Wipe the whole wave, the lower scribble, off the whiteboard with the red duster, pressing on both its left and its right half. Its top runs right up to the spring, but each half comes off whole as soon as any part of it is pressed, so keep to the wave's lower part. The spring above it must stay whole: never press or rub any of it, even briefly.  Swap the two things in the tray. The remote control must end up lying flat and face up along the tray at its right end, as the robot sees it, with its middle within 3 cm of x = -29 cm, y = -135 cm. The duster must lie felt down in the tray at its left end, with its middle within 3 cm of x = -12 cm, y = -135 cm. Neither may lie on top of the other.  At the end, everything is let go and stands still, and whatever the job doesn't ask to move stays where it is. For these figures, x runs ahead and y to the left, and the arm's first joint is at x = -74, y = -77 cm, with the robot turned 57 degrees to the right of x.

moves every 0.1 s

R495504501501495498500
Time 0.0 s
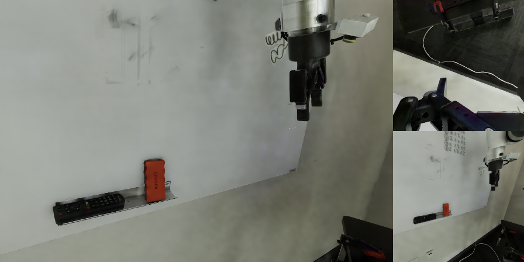C516 R564525379528596508439524424087e657440338

R490507501503490495500
R477516503507477489500
R464522506510467484500
R452528507511459480500
R444532508512455477500
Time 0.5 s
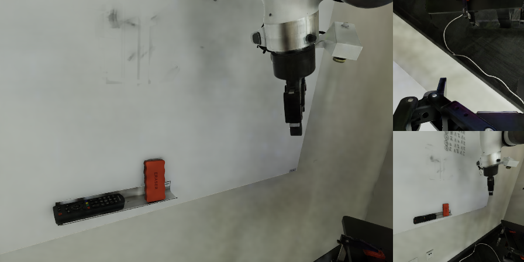C516 R557532380537588529472541413087e646440341

R440534509512452475500
R438534509511452475500
R438533509511452475500
R439532509511452475500
R439531508512452475500
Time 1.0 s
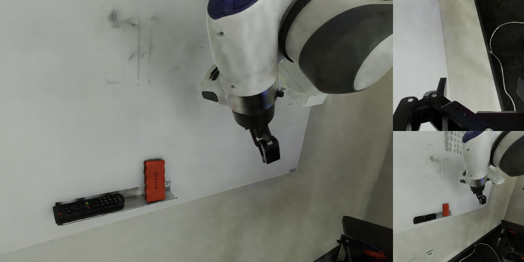C516 R537545383532568566541553426087e622444346

R440531507512452475500
R440531505512452475500
R441532505512452475500
R442532505512452475500
R445533504512452475500
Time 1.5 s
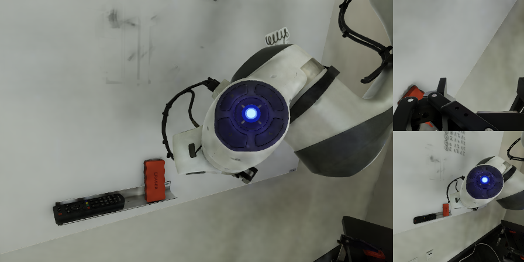C516 R516558385500548588588541477087e608451348

R446533504513452475500
R448533504513452475500
R450531504513454475500
R453530504513456476500
R463524503510465480500
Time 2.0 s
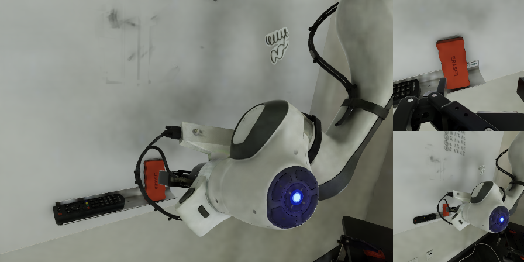C516 R496570386460539583592512538087e601456351

R472519503508473484500
R483510502504484490500
R490503501502491494500
R493500500501495497500
R495499500500496498500
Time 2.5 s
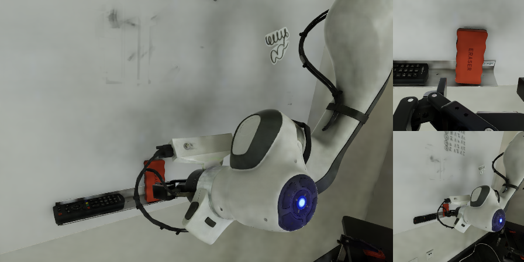C516 R491574386451539578585500553087e599458353

R495499500500497499500
R496499501
R497499502
R498499502
R498498502
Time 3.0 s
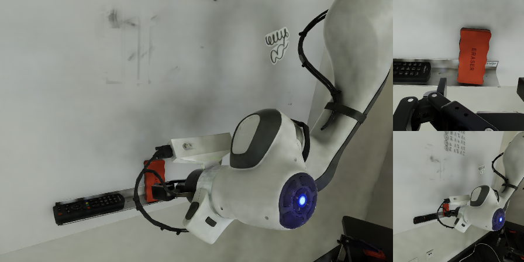C516 R491574386449539577583499555087e599458353

R499498501
hold
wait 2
R497502505500501500500
R494505511499503500500
R485513524499506501500
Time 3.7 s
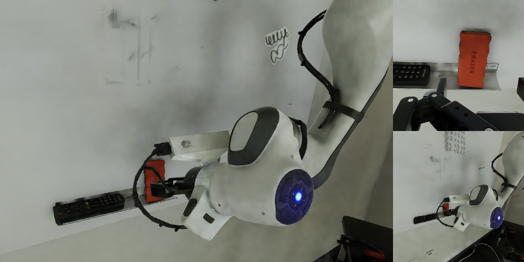C516 R489574388450539577584500555087e598459354

R478522535499508501500
R474529541498509501500
R472534542498509500500
R474532536498506500500
R476529530499504500500
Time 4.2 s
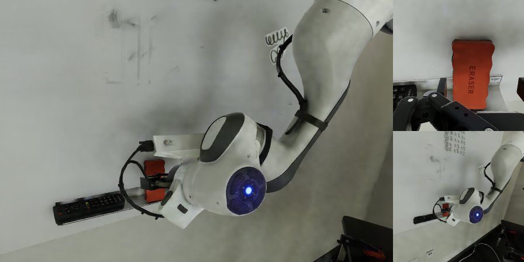C516 R482580403456539581588502547087e591466359

R481523521
R485518514
R490513506
R493509502
R495507499
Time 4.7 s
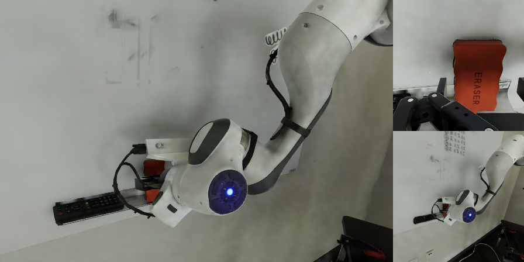C516 R479583408457539581589502546087e588471361

R497506499
R498507499
R498507499
R498506499
R498504499
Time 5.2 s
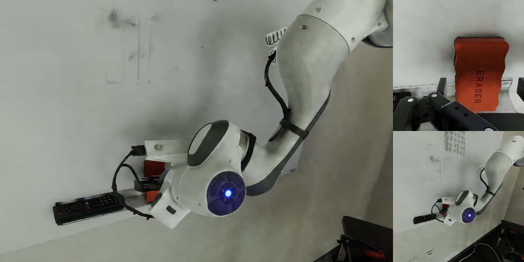C516 R478584408457539581589502546087e587472362

R498502499
hold
hold
R500499498
R501499498
R501499498
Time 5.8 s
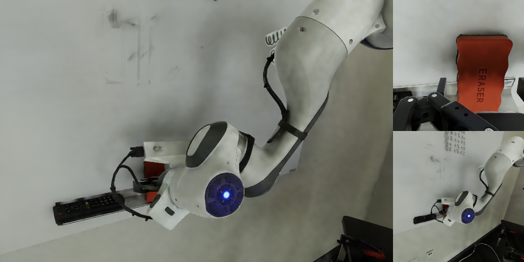C516 R478585408457540581589502546087e587472362

hold
hold
hold
R502499501
R502499501500500500460
R502499501500500500460
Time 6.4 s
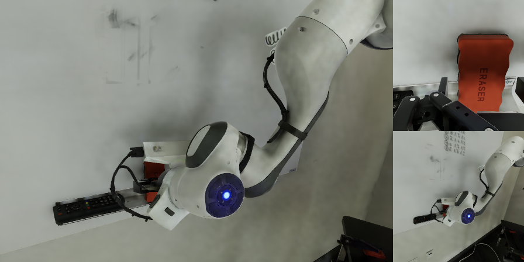C516 R478585408457540581589502546079e587472362

R502499501500500500460
R502499501500500500460
R502499501500500500460
R502499501500500500460
R502499501500500500460
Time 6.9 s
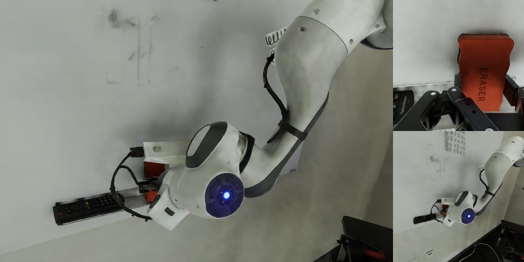C516 R478585408457540581589502546054e587472362

R502499501500500500460
R502499501
R502499501
R502499501
hold
R501494499
R501490498
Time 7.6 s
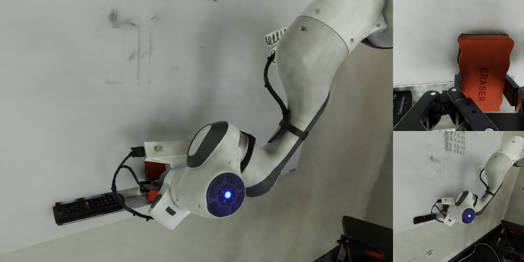C516 R478585408457539581589502546054e587471361

R507478495502499501490
R513467492504498502490
R527453491510495504490
R540442490516493507490
R555437497516493509490
